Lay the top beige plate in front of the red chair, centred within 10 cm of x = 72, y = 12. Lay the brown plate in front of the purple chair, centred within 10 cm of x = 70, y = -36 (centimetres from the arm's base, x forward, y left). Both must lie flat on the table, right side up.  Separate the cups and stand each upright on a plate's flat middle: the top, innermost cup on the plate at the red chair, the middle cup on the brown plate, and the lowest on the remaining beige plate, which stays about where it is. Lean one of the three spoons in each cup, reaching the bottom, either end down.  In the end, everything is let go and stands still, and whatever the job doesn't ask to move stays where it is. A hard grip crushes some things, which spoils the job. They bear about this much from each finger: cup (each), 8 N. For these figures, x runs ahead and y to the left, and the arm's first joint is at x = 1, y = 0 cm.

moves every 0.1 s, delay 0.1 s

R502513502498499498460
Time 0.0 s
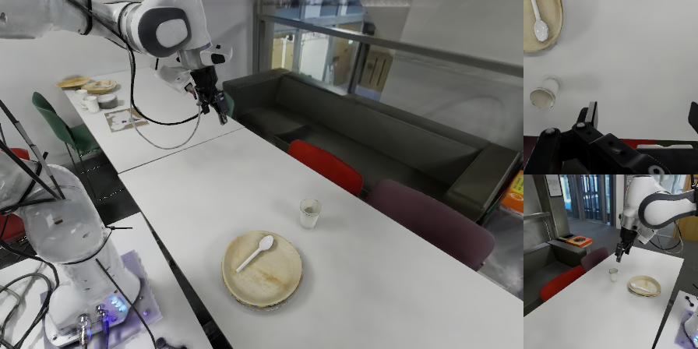C539 R468593428515598512432501573087e382521329

R504526504496498495460
R509550508491496490460
R513570510488494486460
R516585512485493484460
R519594513484493483460
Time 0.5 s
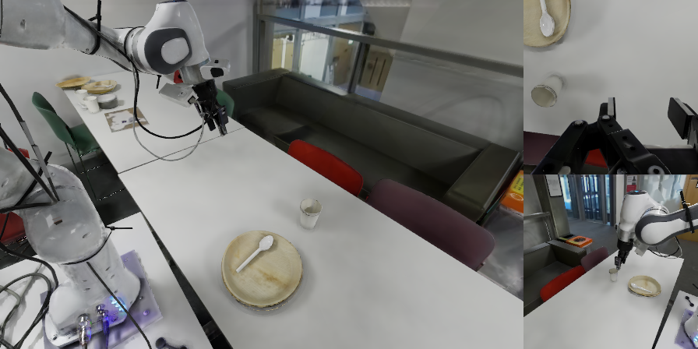C539 R470610431525597503428517568045e385519335

R518582512486494485470
R516568513489495488480
R515555512492496490490
R515547512493496490500
R513545507493496490500
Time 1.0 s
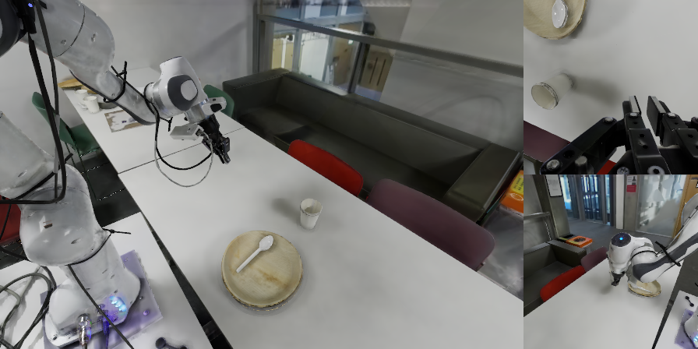C539 R474638433542590489428540557015e398518351

R511545504493496490500
R510545502493496491500
R509546500493496491500
R504547477490496488500
R500548454487495485500
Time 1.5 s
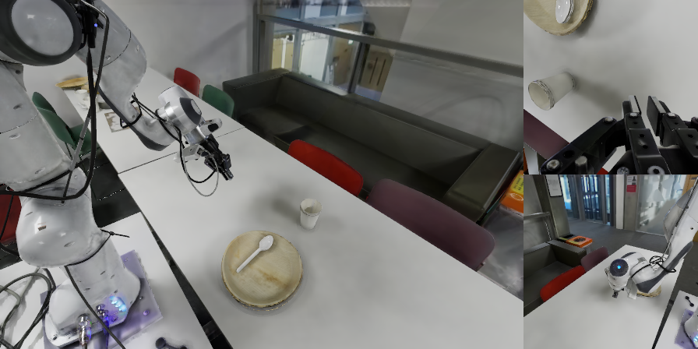C539 R476655430554582483431555547015e410520360

R493540431487495484500
R487531417487495485500
R484520410488494484500
R483513407489494484500
R486510412490493484500
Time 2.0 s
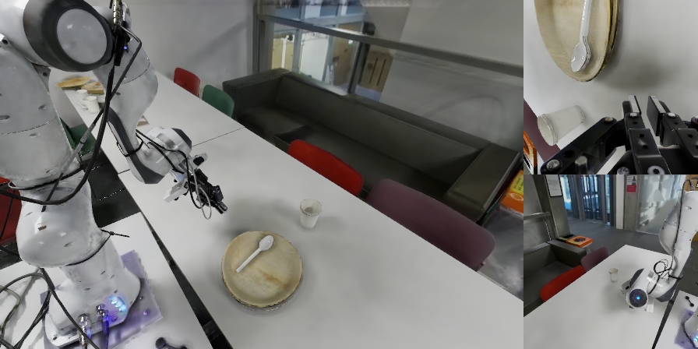C539 R471671401567569473438572530015e417522364

R490508417491493484500
R504509440494495487500
R514514460497496491500
R515512481499498495500
R512509491
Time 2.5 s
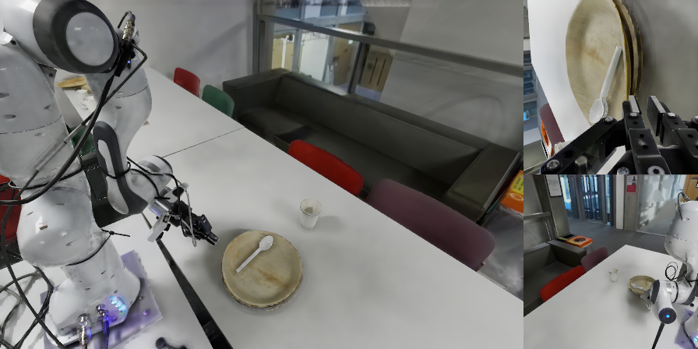C539 R470675378578557473447582519015e419523366

R508505497
R508501501
R508499501
R508499500
R506500499
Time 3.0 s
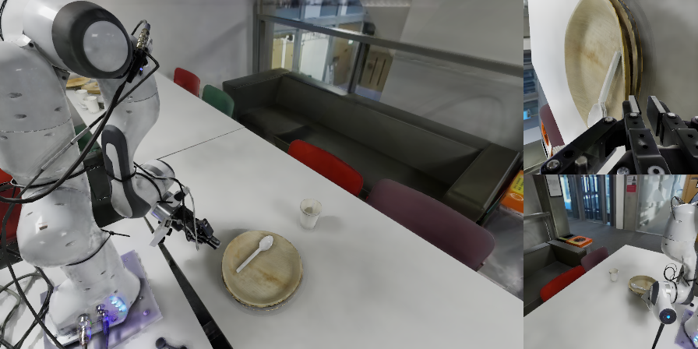C539 R471677377578556473447583519015e423524367

R503501499
hold
hold
hold
hold
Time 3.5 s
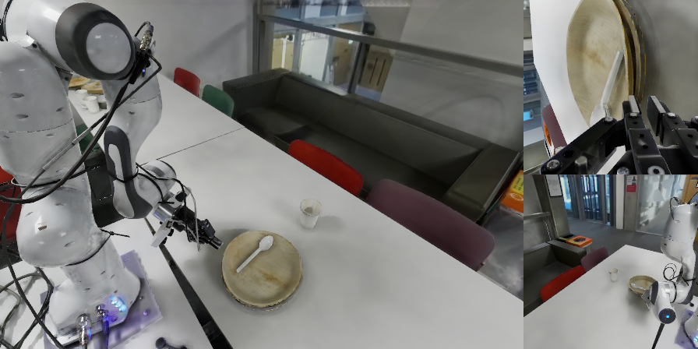C539 R472677377578556472448583520015e424525367

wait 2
R506498497
R511498494
R511498494
R511498494
R510498496
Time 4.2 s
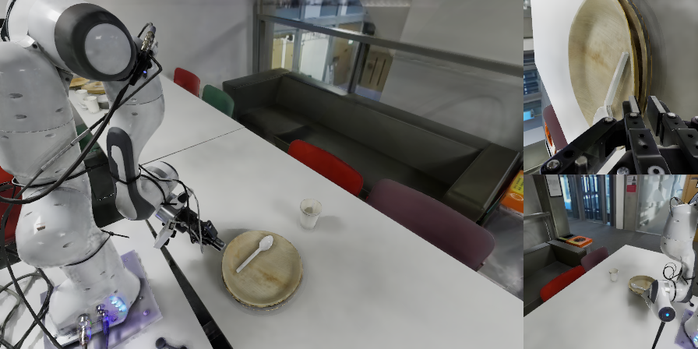C539 R475677376579555472448583520015e425525367

R507498498
R504499499
hold
hold
hold
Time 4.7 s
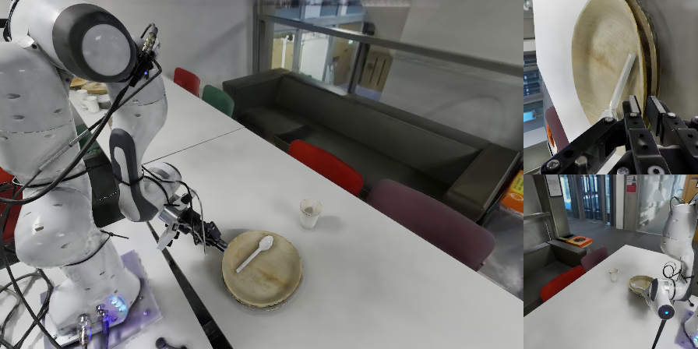C539 R477677375579555472449584520015e426525366

R502499500
R505499499
R505499499
R506498498499500502500
R507498498498500503500
R506497499497500503500
R504497500498499503500
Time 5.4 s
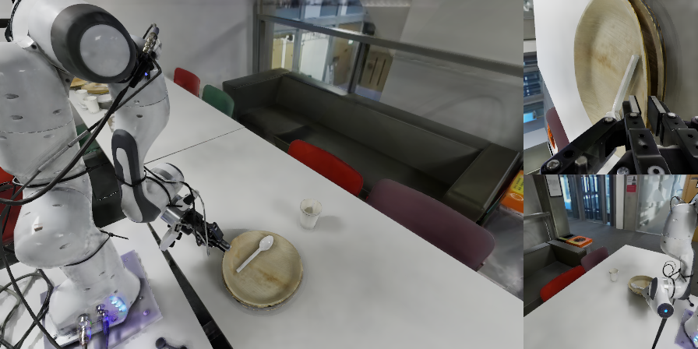C539 R479676374578555471449584520015e427525366

R502497501498499502500
R500497501
R500497501
R500497501
R500497501
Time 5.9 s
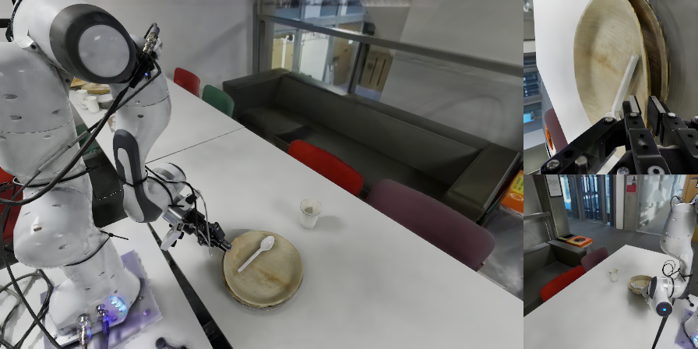C539 R480676374578555471448583519015e427525365

R500497500
R500498499
R499499498
R498500498
R498500497
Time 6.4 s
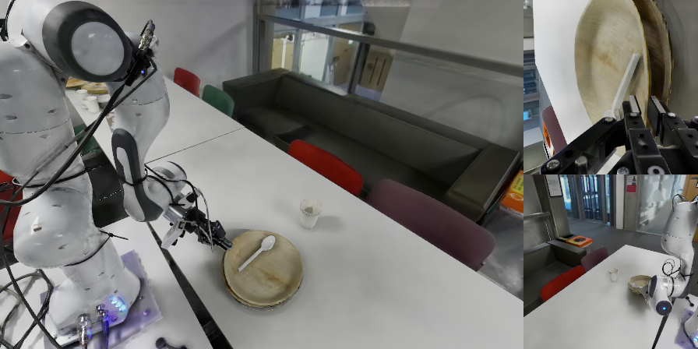C539 R480676375578556472447583518015e426524364

R498500497
R498500498
R499500498
hold
hold
hold
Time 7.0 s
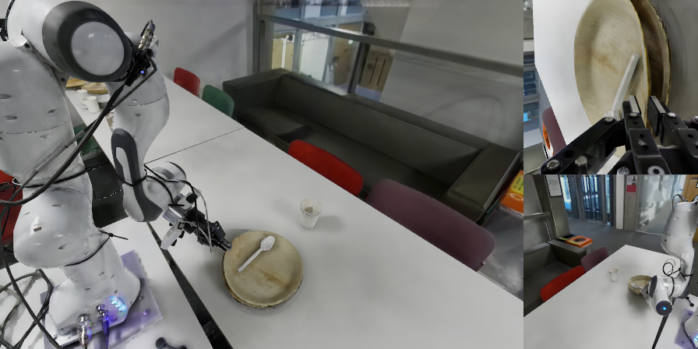C539 R480676374578556471447583518015e426524364

R501500500499500501500
R502500500497500501500
R502500500497500501485
R502500501498500501485
R502500502499500501488
R502500503
R502501503
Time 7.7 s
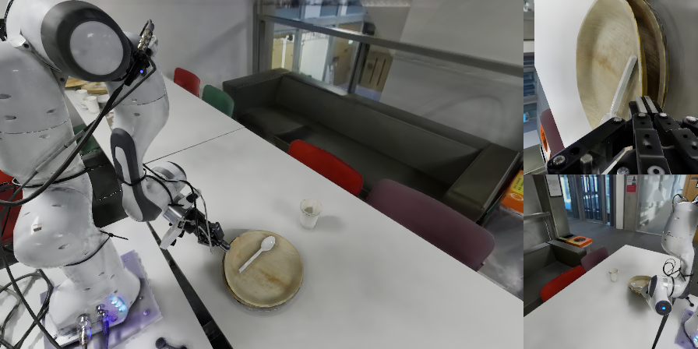C539 R480676373577556469446583516002e425524364

R502501503
R502501502
hold
hold
hold
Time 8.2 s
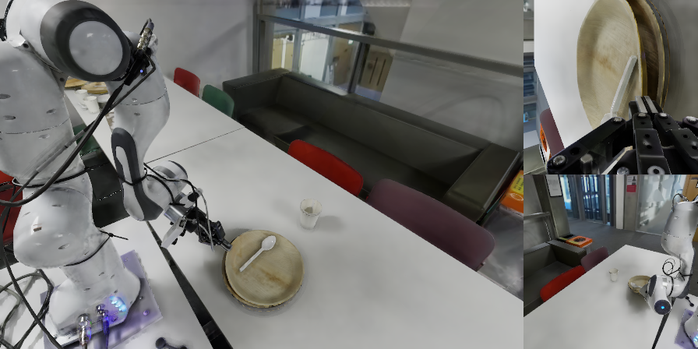C539 R481675374577556469446583516002e425524364

R499495500499500497498
R499489500498500494498
R500480503497500493498
R500472507497499492498
R502462514498498492498
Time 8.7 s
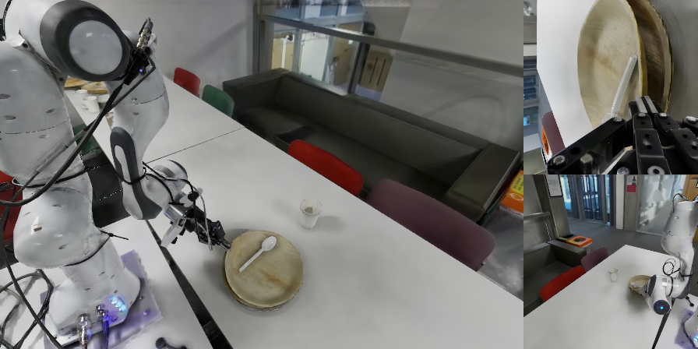C539 R480674374577555467448584516002e423523363

R503454519498497493498
R503454520498497493498
R502458519499497495498
R500470513500497496498
R498481506500498497498
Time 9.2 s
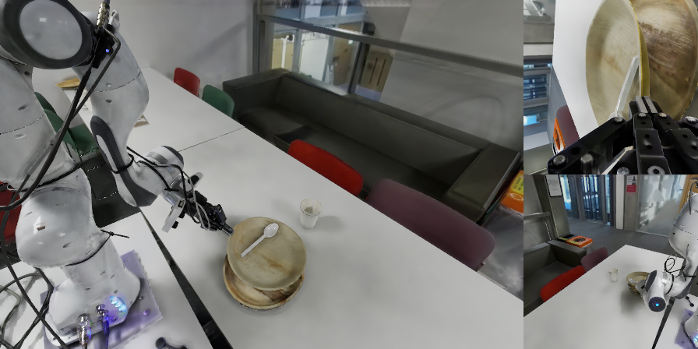C539 R482662380579551466451586514002e412520360

R496490501500498497498
R495495499
R494497499
R495497500
R496496500
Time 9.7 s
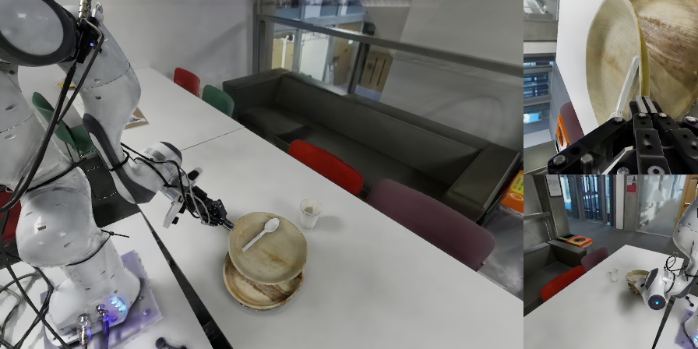C539 R482660381580550467451586514002e408519357

R498496499
R500496499
R501497499
R501498499
hold
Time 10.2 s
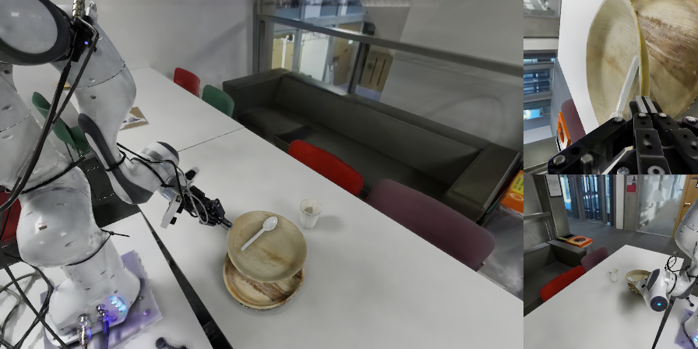C539 R481658381581549468453587513002e406519357

hold
hold
hold
hold
R500502500
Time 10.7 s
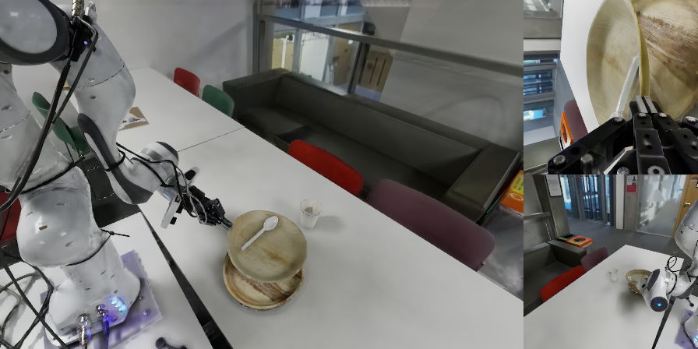C539 R482658381582548468454587514002e404518356

R501490507499498500498
R502478514499496500498
R507467536499489499498
R511460557499483499498
R514469576499479499498
R516481587498476500498
R518494593498475500499
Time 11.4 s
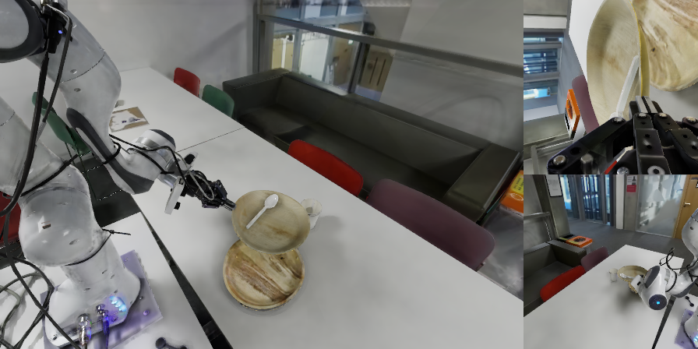C539 R484647399588544483456590507002e400518354

R520504596497474501498
R521511597496475502499
R521514598496475502499
R522515599496476501499
R523515599495475501499
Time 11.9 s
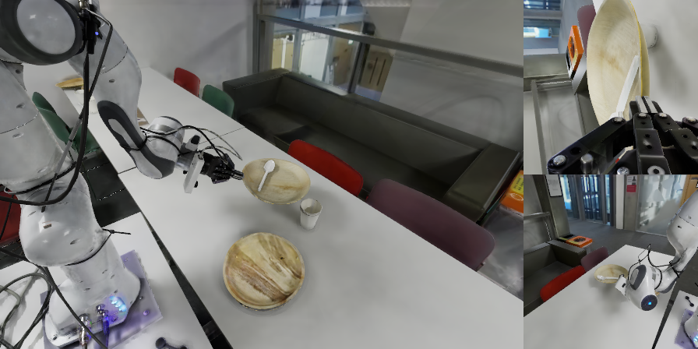C539 R489645433590541511459591493002e411521362

R521524587495478500499
R520534575496481500499
R517549551496486501499
R516559533496490501499
R513565518496494500499
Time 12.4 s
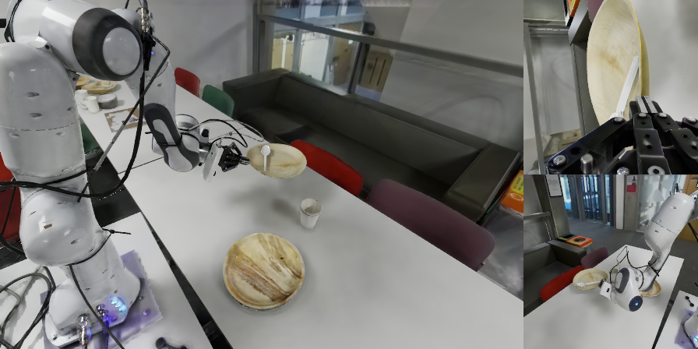C539 R492653458586541529463591482002e427529373

R511567510498496500499
R509567507499496500499
R509566506499497500499
R510558505
R510550505500498500499
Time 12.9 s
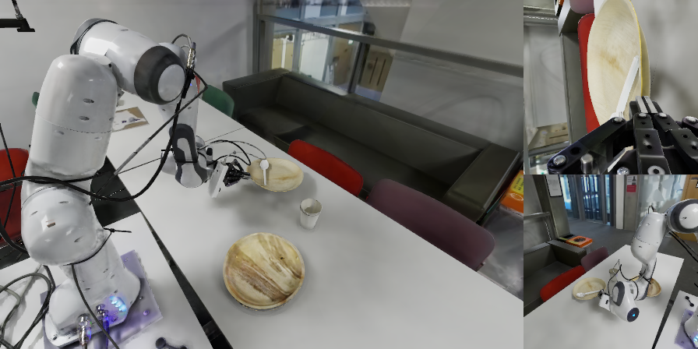C539 R492674459586542531464591479002e440540384

R510538504
R510530504
R510520503
R509514502
R507512500
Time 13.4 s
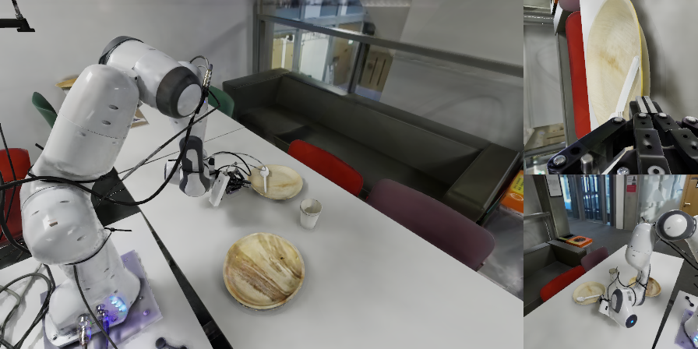C539 R493682461586541531464591480002e445548389

R506511499
R505510498499498501515
R503509498499499501515
R501507499499499502513
R500502501
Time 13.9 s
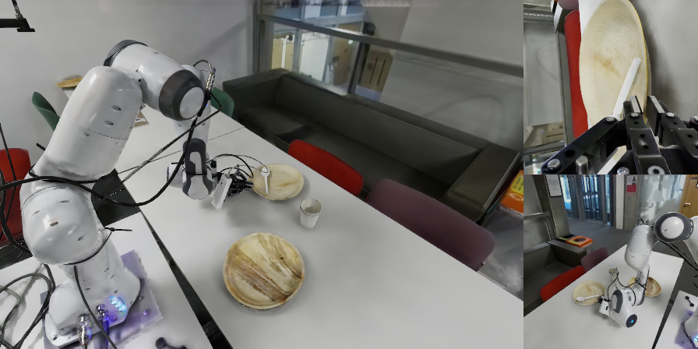C539 R495685460585541532465591478017e446550389

R500498503
R500496502
R500496501
R500496499
R500496499
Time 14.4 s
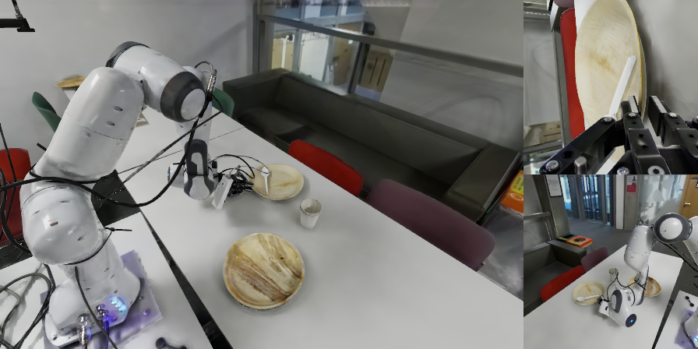C539 R495686461585542533463591479017e447550389

R500496499
R500496498
R500497498
R499498497
R499499497
R499500497
R500500498
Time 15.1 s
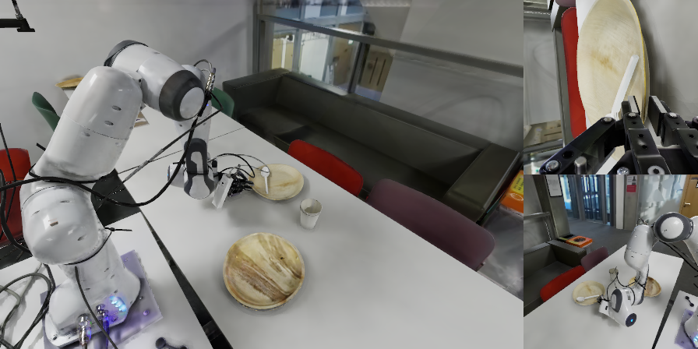C539 R495685461585542533464591478017e446549389

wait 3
R492498495
R483496491
R476488488
R472479487
R475463482502506499500
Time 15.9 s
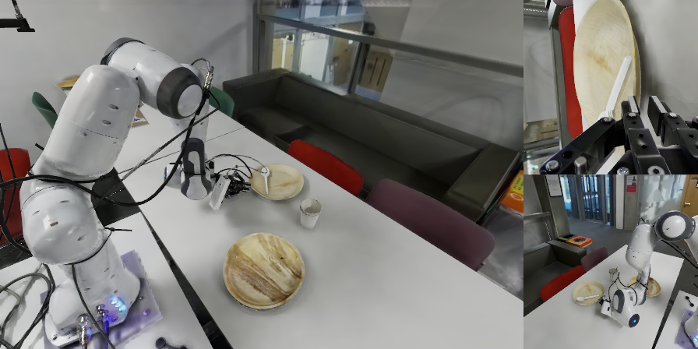C539 R490684458583543534463590476017e444546388

R478450476502511499500
R485457465503521500500
R489468455503528501500
R493483449502533502500
R495493448502536502500
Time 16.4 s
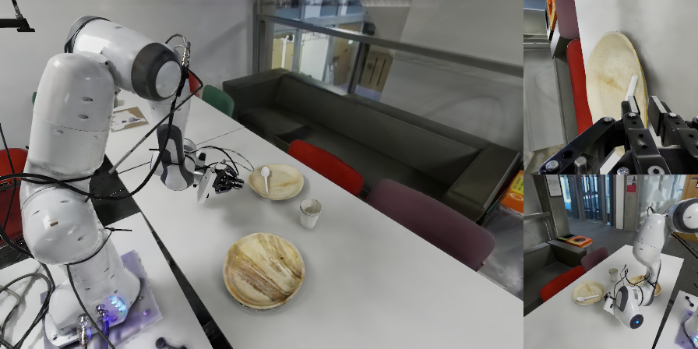C539 R486673445588546513456589488017e436537383

R495499449503537502500
R495502451503537502500
R495502454503537502500
R495502455502538502500
R495503455502538503500
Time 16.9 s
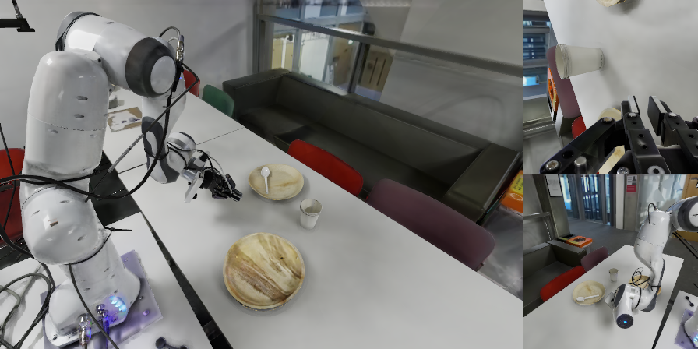C539 R485672425583550475452587512017e435536382

R495505454502539504500
R495506452501539504500
R495507451501539504500
R498513450500536504500
R501519450500532504500
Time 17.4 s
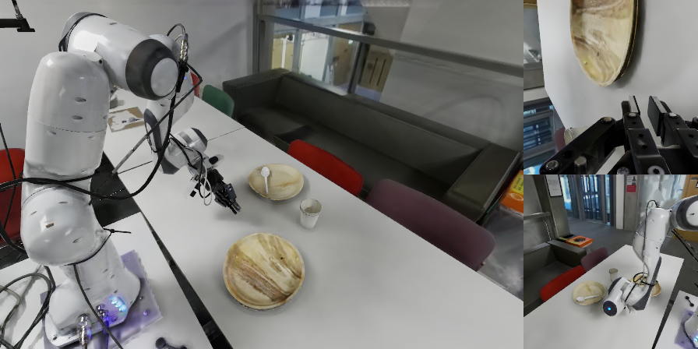C539 R484673407561555443459584537016e438536380

R504525458499523503500
R505530467499515502500
R500526482500509502500
R497520494500505502500
R497513502500503501500
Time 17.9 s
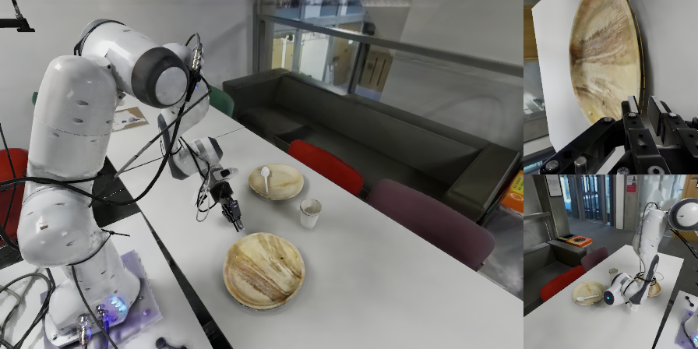C539 R487678394549556433465583543016e443538378

R498509505
R498508505
R497508504
R497507503
R497505502
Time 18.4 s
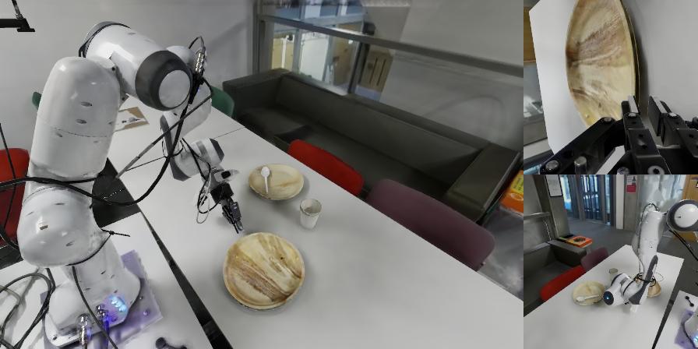C539 R487680395548556433465583544016e444540379

R498502502
R498499501
R499497500
R499496499
R499496498
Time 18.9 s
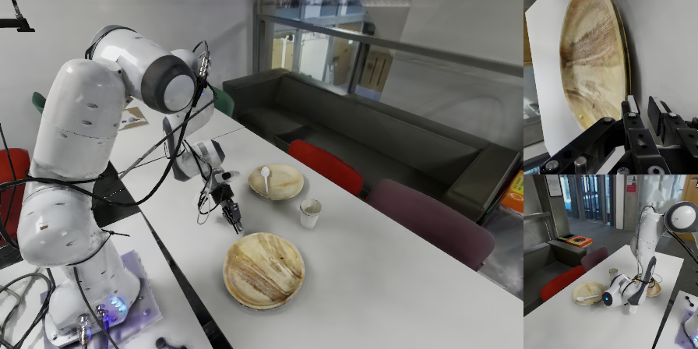C539 R487682395547557432465582544016e445541380

R498497498
R499497499
R499498499
R500498499
hold
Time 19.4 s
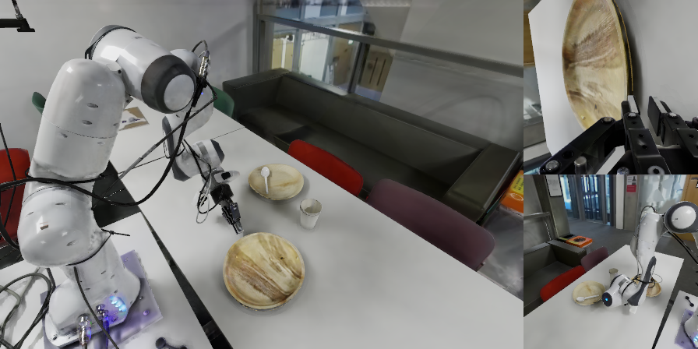C539 R487681395547556431466583544016e445541380

hold
R503498495
R506497490
R508497486
R510497484
R508498486
R507499490
R505500494
R504501496501497501500
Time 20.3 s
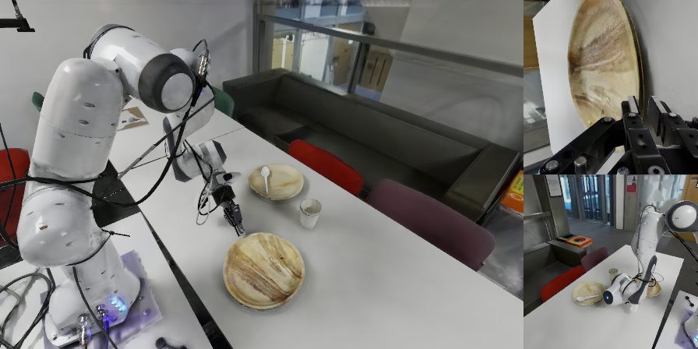C539 R488680392546555430467584544016e445540379

R506500493501497501500
R508500490501497501500
R510498489501497502500
R511498489502497502500
R509499492502497502500
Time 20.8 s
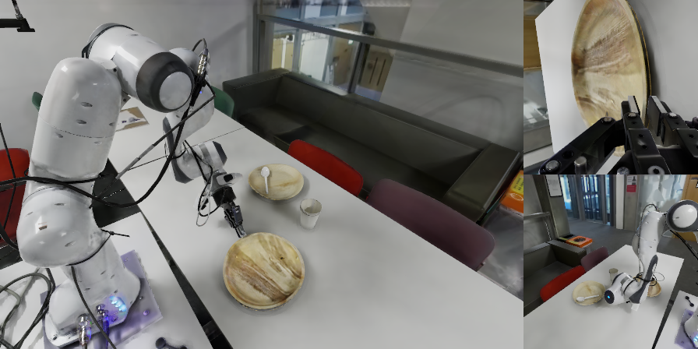C539 R489680390546554430468584544016e445540378

R507500495502497502500
R505501498501497502484
R504502499501496503484
R504502499501496503486
R504502500501496503500
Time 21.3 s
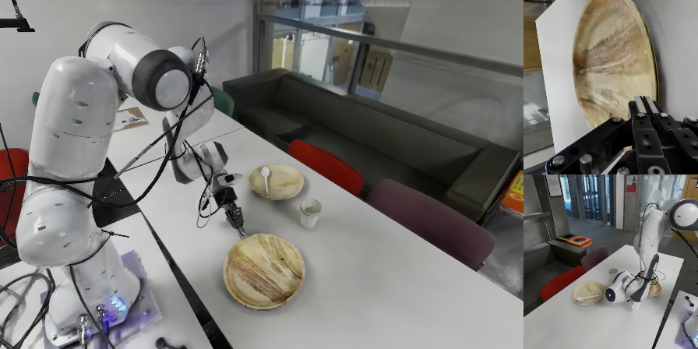C539 R490679388546555430468584544001e444538377

R504501499501497502500
R503501499
R502500499
hold
hold
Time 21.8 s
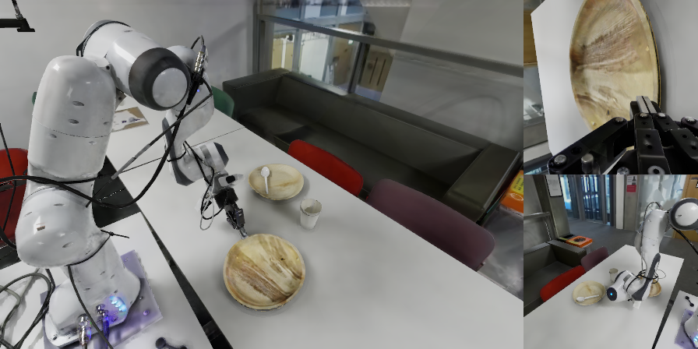C539 R491679388547556432465583544001e444538376

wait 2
R500495501
R500490501
R500482501
R498476500
R496467499
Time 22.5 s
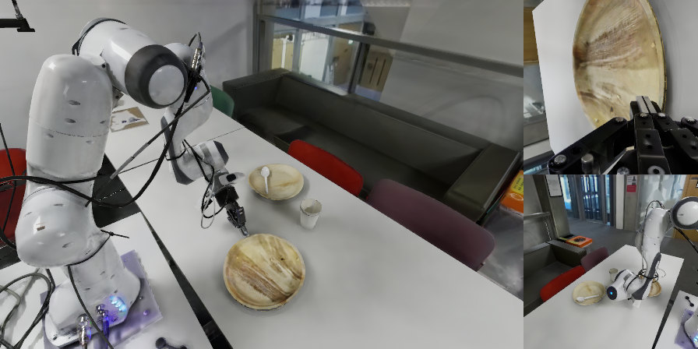C539 R493676388548556433465583543001e441535374

R494460499
R493461499
R492464499
R492476498
R491487498
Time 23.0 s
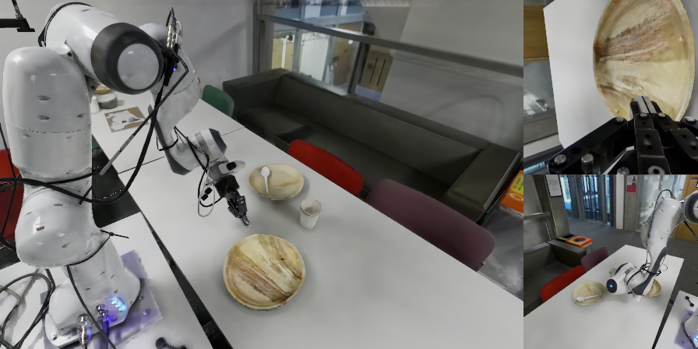C539 R494664389549555433465583543001e434529370

R491495498500503502500
R492500499500503502500
R492501500500503502500
R493501500500503502500
R494501500
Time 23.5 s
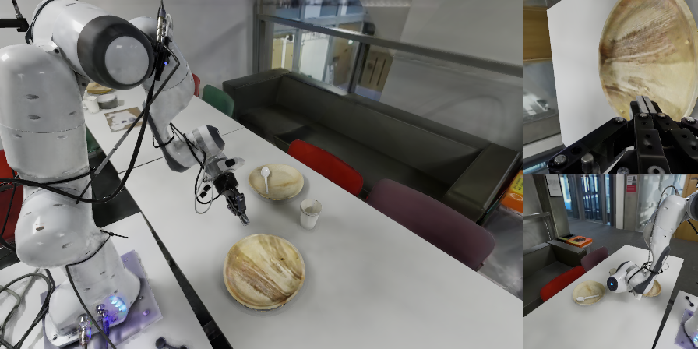C539 R492662388548556432465583544001e431528369

R497500500
hold
hold
hold
hold
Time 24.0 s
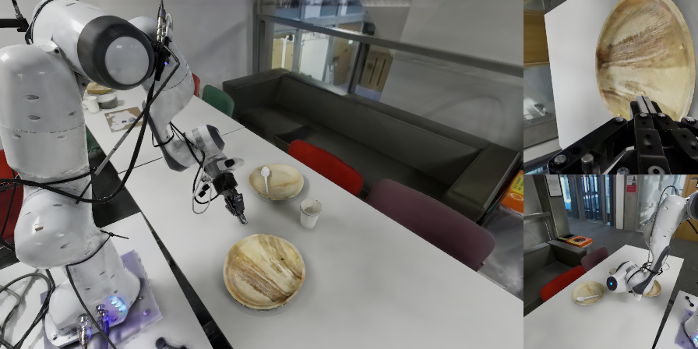C539 R491663388547557432465582544001e432528369

R498507505499500499516
R495516510499500499516
R490528515499500500513
R487539520
R489544518
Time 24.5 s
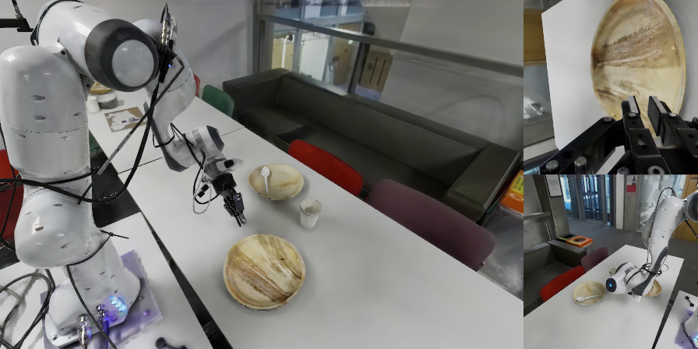C539 R489667390546558432462582544016e435530371

R493545514499501497500
R500542508499501496500
R506538503499500496500
R508527501500500495500
R508518501500500495500
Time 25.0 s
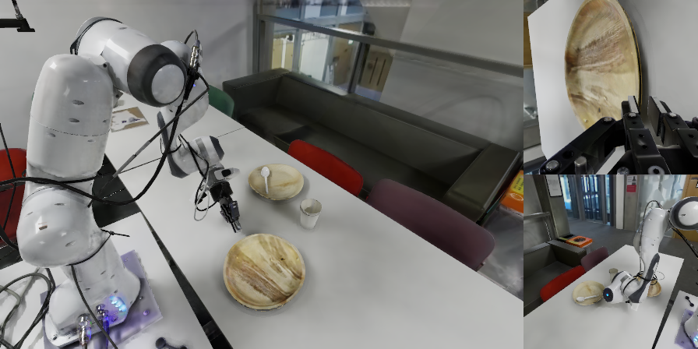C539 R486680393544558431462581544016e442537377

R507510502500499495500
R507506503500499495500
R507504502500498495500
R506504501500498495500
R504504501500499496500
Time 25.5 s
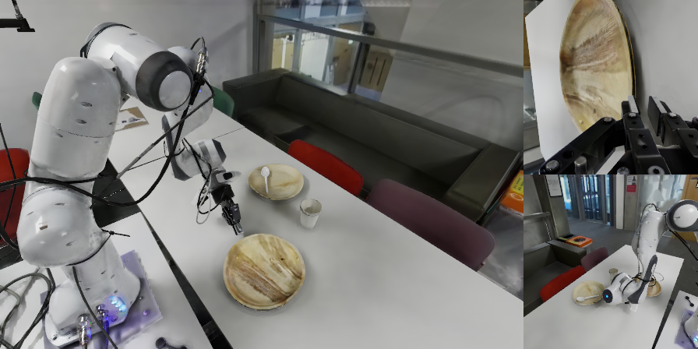C539 R487681393545557432463582544016e444540379

R502504500
R501502500
hold
hold
hold
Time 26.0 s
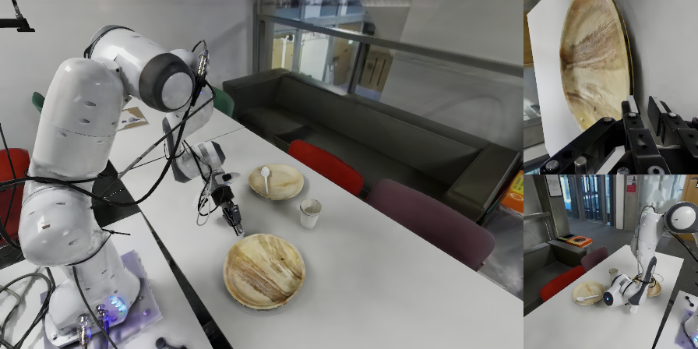C539 R488682394546556432465583544016e445541380

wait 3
R503499495
R505499491
R507499489
R507500488
R504500491
R501500493
R501500493
